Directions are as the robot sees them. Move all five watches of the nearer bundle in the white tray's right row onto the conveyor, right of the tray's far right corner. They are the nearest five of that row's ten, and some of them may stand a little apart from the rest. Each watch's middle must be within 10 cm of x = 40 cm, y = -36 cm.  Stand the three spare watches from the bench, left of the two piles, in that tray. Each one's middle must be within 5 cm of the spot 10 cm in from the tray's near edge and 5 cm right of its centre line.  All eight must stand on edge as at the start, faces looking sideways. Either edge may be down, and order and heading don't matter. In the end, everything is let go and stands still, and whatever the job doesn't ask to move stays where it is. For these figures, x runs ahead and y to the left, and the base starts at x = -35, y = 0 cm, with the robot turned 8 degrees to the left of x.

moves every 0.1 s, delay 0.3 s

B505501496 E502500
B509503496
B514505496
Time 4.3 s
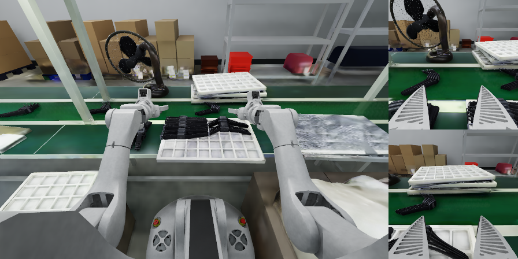C537 R558611437500545589600501499118e547589281 L442606438500541591600500500119e432589281 E500536

B518506495
B520507495
B521508495
B521508495
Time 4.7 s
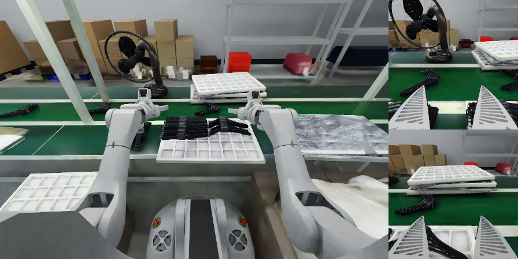C537 R563611441500545589600501499118e551589285 L446606442500541591600500500119e436589284 E500536

B521508494
B521508494
B521508495
B521508495
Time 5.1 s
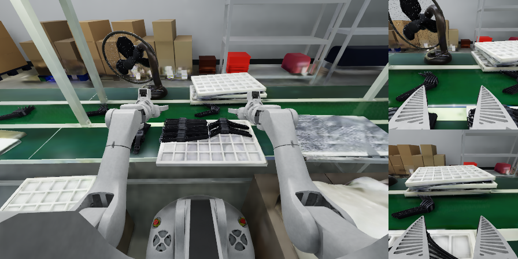C538 R563612441501545589600501499118e552590285 L447607442500541591600500500119e436590284 E500536

B521508495
B521509495
B521509494
B521509494
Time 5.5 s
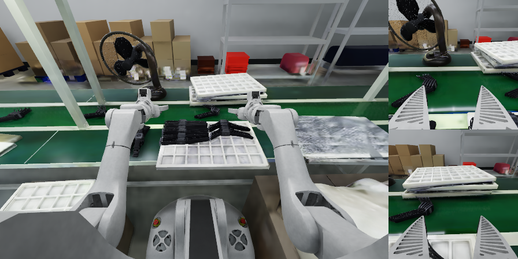C538 R562612434501545589600501498118e549589278 L446607437501541591600500499119e434589279 E500536

B521508495
B521508495
B521508495
B521508495
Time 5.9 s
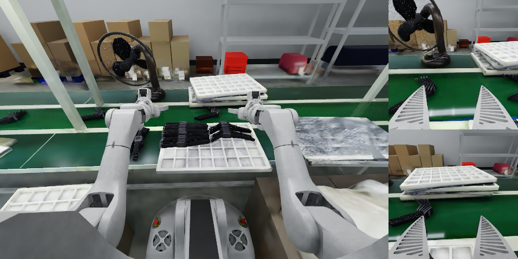C538 R563611438502545589600501498118e550589282 L447606441501541591600500499119e435589283 E500536

B521508495
B521508495
B521509494
B521509494
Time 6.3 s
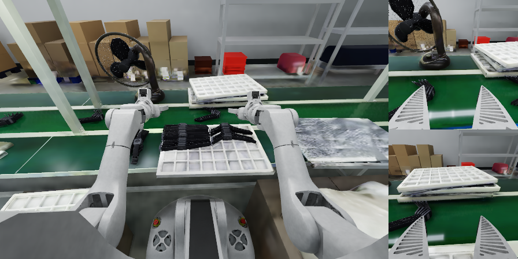C538 R563615445499545589600501500118e553593289 L446610445498541591600500501119e438592287 E500536

B521509495
B521509495
B520508495
B520508495
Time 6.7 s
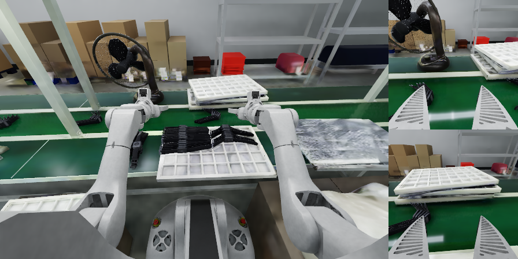C538 R564613441499545589600501500118e555591284 L448608440498541591600500502119e440591282 E500536

B520508494
B521508494
B521508495
B521508495
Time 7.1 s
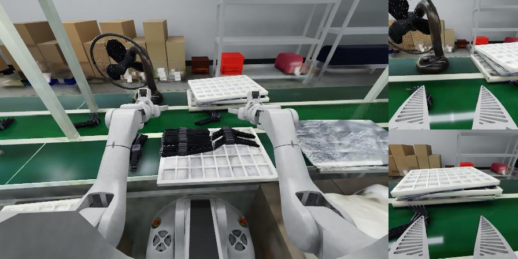C538 R563610440501545589600501499118e551587284 L446605441500541591600500500119e436587283 E500536

B521509495
B521509495
B521509495
B521509494
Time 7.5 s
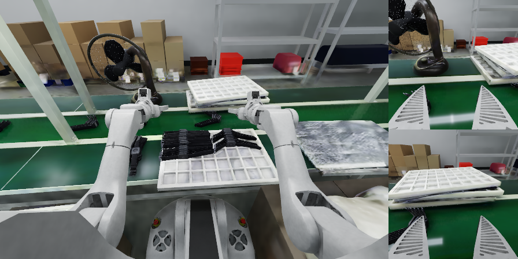C538 R561613440500545589600501499118e550590284 L444607441499541591600500500119e434590283 E500536

B516507496
B511505498
B507504499
B504503499
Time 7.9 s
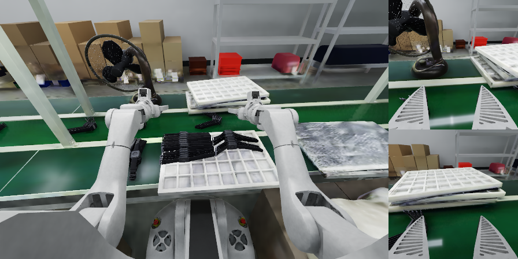C537 R564609443500545589600501499118e553587287 L447604444499541591600500500119e437587286 E500536

hold
hold
hold
R501502489498493498492 L491504491496506504494
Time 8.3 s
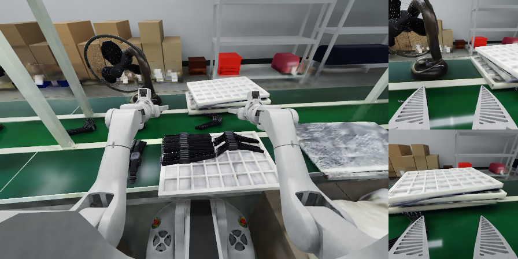C538 R567614438500545589600501499118e557592282 L450609439500541591600500500119e439591282 E500536

R502504477495486497492 L482507482491512507494
R506507471494483495489 L474508478490514509491
R507507471494483495493 L473506478490514510494
R506507470494483495488 L472507478490514510491
R506507470494483495493 L470506479490514510494
R507508470494483495489 L469506479490514511491
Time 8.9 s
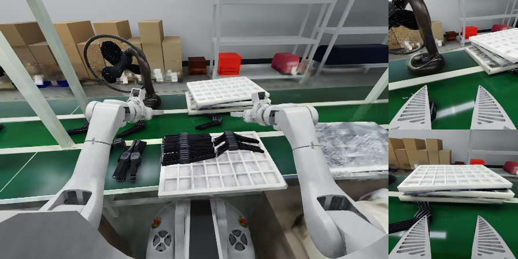C538 R567615430486550585598498518105e570593280 L445612432510552585598507484108e426586282 E500536

R507508470494484494493 L469506478490514511494
R507506471495483494488 L468505479490514510491
R506505471495483495493 L469504480490514510495
R508506472494483495489 L468502481491514510491
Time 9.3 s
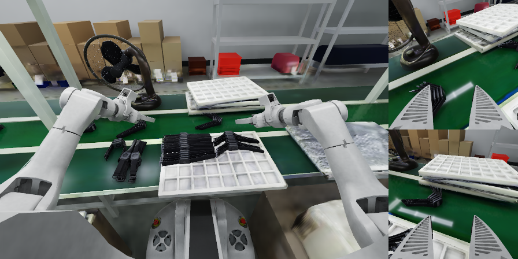C538 R568617418469558575591495541090e589591278 L437616422520565573591516461095e407572282 E500536

R506507471494483495493 L469501481491514509494
R508503473495483495488 L469501481491513509491
R507503473495483496493 L468500483492513510495
R507502474495483496489 L470499483492514510491
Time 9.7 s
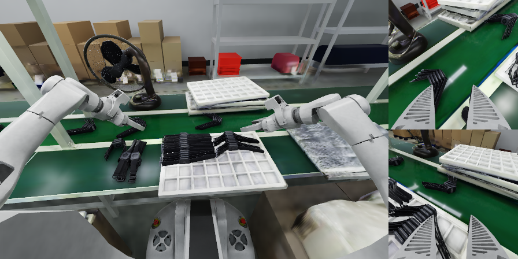C538 R569620406456566561578494562075e604584276 L428621412525579557578518440082e396555283 E500536

R507501474495483495493 L471499482491515509494
R507500477496485496488 L474498485492513508491e498468511
R508499482497488496493e519477503 L478497489494511507494e499472510
R506500486498490497500e518477503 L480492494496508506500
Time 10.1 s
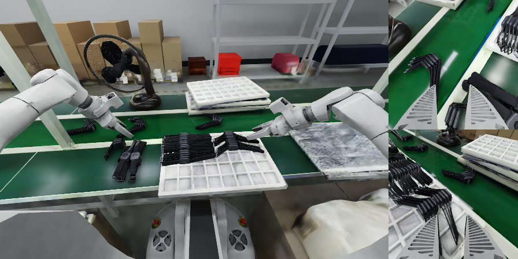C538 R571622394447573543560496580059e614576276 L418625402524589539562517423070e393543286 E500536

R508496495500494498500 L488493498498505503500
R506496496500495498493 L492497497498504502494
R502499492498495499493 L492501494497505503494e500485505
R502499493499495498495e509485503 L493501494497505503500e501483505
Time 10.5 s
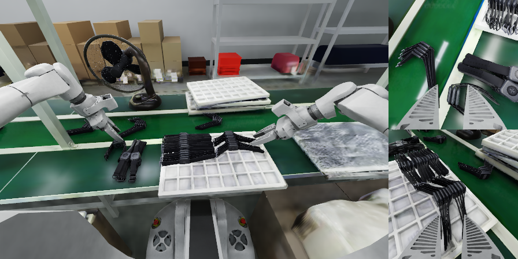C538 R572623386444577531546498589049e620569277 L411625397521594527549514414062e393534290 E500536

R503499495499495498500e511483502 L490492502500503502500
R506495499501496498500 L493494501500503502500
R504494500501497499500 L495500496498503502500
R501499496499497500500 L495501496498503502500e501488504
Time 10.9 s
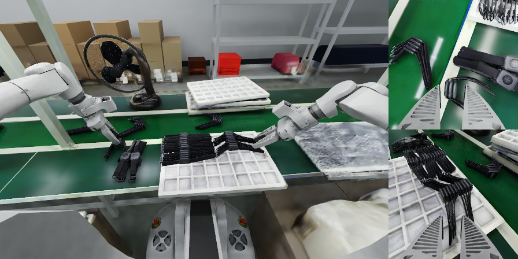C538 R572625382443579524539500592042e622566278 L408627394519596521543511410055e394530292 E500536

R501500495499497500500e505489503 L495500497498504502500e502486505
R501499498e507488502 L494492504
R504494504 L497493504
R502496504
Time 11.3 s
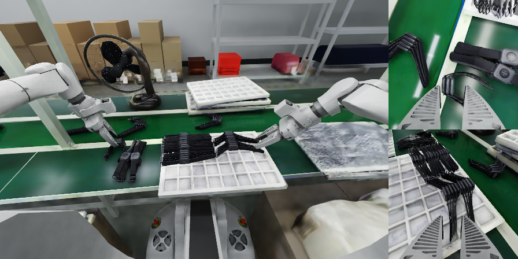C538 R573624380443580521535501594042e624563278 L407628391517597517539509408055e394528294 E500536

R500499502
hold
hold
hold
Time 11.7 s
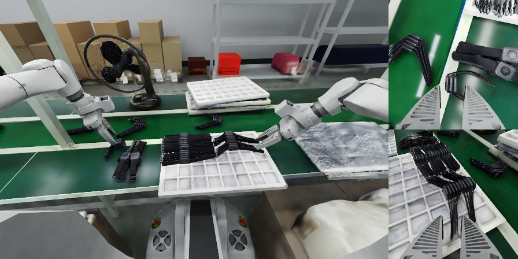C538 R574624380443580521535500594042e625560278 L406627392517597518538510408055e394526294 E500536

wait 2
R496507503 L501509503500499499500
R492513506 L502516506
R493511506 L503514505500499500500
R494509505 L505512504
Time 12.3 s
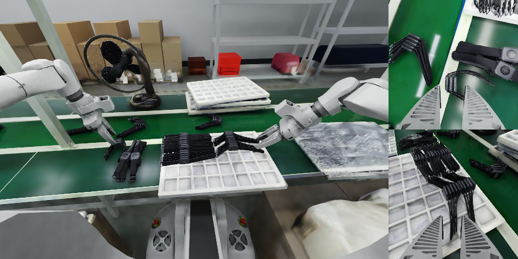C538 R573624380443580521534500594042e625560279 L405627392517597518538510408055e395526294 E500536

R494510505e500497504 L503512503e503497505
R494510503e501495504 L502513502e503495505
R498501507 L501503507
R498502505 L501502507
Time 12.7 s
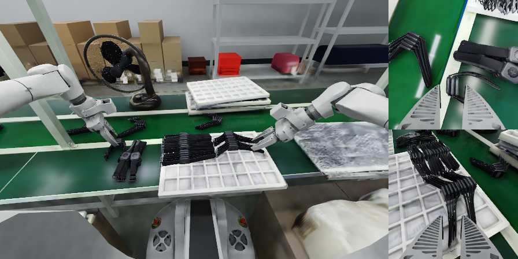C538 R570629382443580520534501594042e623562280 L406632393517597517539509408055e396527296 E500536

R496505502 L503506504
R496506501 L503507503
R497506502 L503507501
R497507501e501497503 L503508501e502496503
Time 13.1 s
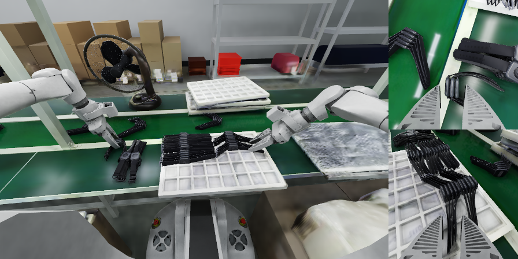C538 R569631383443579521535500594042e623562281 L406635394517597518539510409055e397527298 E500536

R498505501e502495502 L503506501e502494503
R501498503500501499489 L501496506502500500490
R500498502500501499489 L501497505502500500490
R500499500500500500495 L500500502501500500495
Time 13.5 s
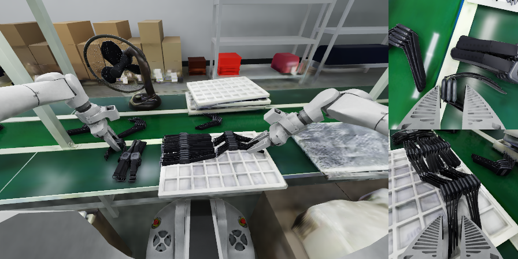C538 R567634383443580521534500594042e623562281 L407639394517597517539509408055e398527299 E500536

hold
hold
hold
R500501499500500500470 L500500500500500500460
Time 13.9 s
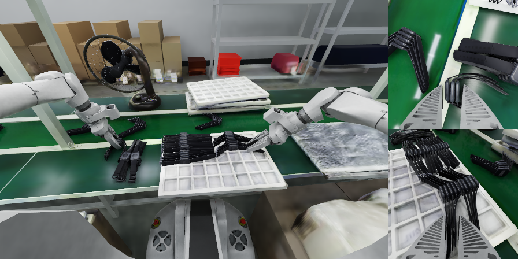C538 R567633384444580521535500594030e623561282 L407638395517597518539510408044e398526299 E500536

R500501499500500500470 L500500500500500500460
R500501500500500500488 L500500500500500500469
R500501500500500500491 L500500500500500500469
R500501500500500500491 L500500500500500500469
